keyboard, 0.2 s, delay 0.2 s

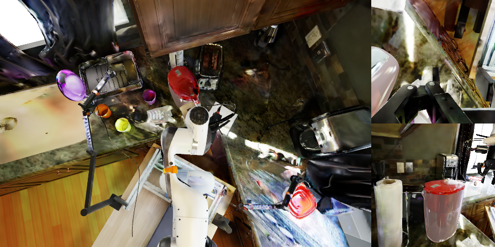R 38 1102 204, -4 100 5, -34 4 -94, 47. Camera 1354, 1 98 20, 100 -1 0

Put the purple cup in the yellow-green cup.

> a17 f8 w12 q1
